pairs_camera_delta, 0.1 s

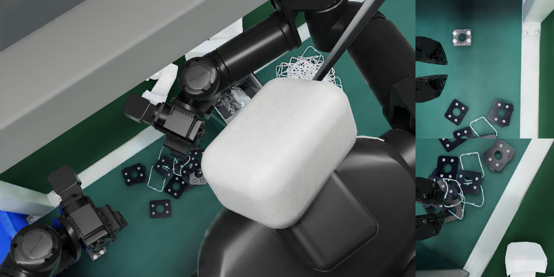R -53 27 1087, 0 23 97, 45 -87 20, 12. L -214 209 1008, 1 23 97, 81 -57 13, 15. Camera 1128, 0 -23 -97

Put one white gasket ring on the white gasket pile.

R: position x=-1 y=+3 z=+5 rotation rx=-0.1 ry=-0.1 rz=-0.2 grip=-1 | L: position x=+0 y=+0 z=+0 rotation rx=-0.1 ry=-0.1 rz=+0.0 grip=+1
